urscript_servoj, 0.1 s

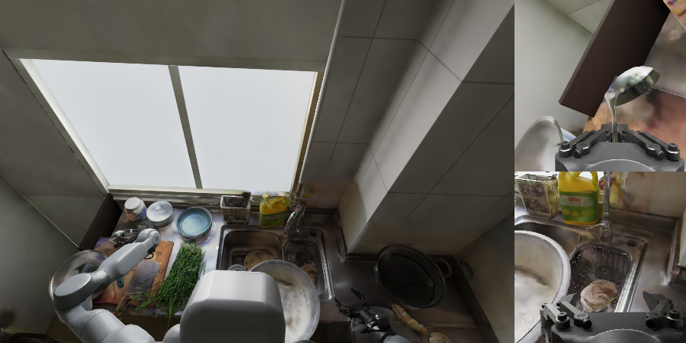R joints 83 -73 -86 116 4 -29 -78, 297 -458 410, 75 30 -59, 38 -92 2, 89. L joints 2 -33 55 -72 -107 33 -81, 506 637 327, 15 82 -55, 45 -55 -70, 7. Camera -58 -62 1542, 68 0 -73, 3 -100 3
servoj([1.4487, -1.2699, -1.4934, 2.0180, 0.0661, -0.5021, -1.3684]) # right
rq_move(0) # right
servoj([0.0421, -0.5729, 0.9638, -1.2535, -1.8643, 0.5680, -1.4062]) # left
rq_move(235) # left

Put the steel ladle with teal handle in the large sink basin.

servoj([-0.0233, -0.5873, 1.0051, -1.2913, -1.9266, 0.5663, -1.4645]) # left
rq_move(255) # left
